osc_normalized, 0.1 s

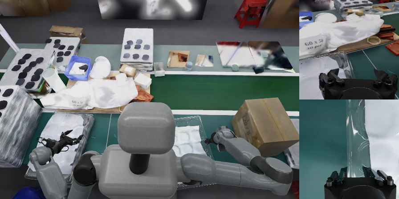R 313 -465 25, 24 5 -97, -18 98 0, 41. L 301 447 190, 75 -31 -58, -38 -93 1, 89. Camera -187 -49 1340, 55 1 -83, 2 -100 0

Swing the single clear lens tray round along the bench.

[0.000, 0.002, -0.008, 0.000, 0.000, 0.000, 0.10, 0.000, 0.000, 0.000, 0.000, 0.000, 0.000, -1.00]
